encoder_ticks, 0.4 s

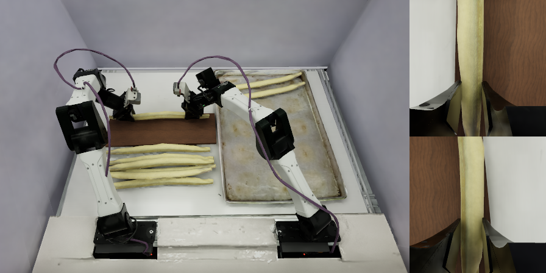R joints 34 149 132 -34 -38 -40, 462 114 54, 6 78 -62, 100 -6 3, 27. L joints 15 139 120 -78 42 103, 457 338 48, 8 -67 -74, -100 -10 -2, 26. Camera -109 45 859, 50 -1 -87, -1 -100 1
2429,3748,3555,1656,1617,1590,27,2214,3627,3411,1162,2529,3215,26

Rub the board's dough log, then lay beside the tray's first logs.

2419,3766,3525,1704,1597,1582,12,2208,3642,3401,1189,2534,3205,12
